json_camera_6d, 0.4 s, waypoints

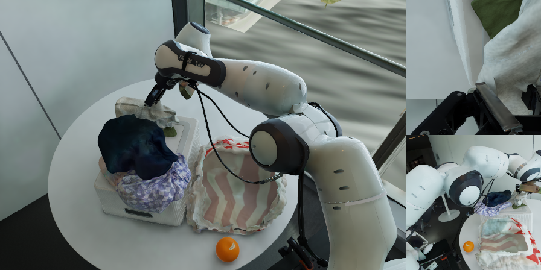R -194 -110 1075, -54 60 59, -27 55 -79, 46. Camera 969, 0 -65 -76
{"arm": {"position": [-0.194, -0.110, 1.075], "rotation": [0.800, 0.585, 0.132, -0.268, 0.546, -0.794], "gripper": 0.046}}

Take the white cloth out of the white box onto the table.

{"arm": {"position": [-0.190, -0.212, 0.935], "rotation": [0.757, 0.625, 0.189, -0.296, 0.587, -0.754], "gripper": 0.006}}
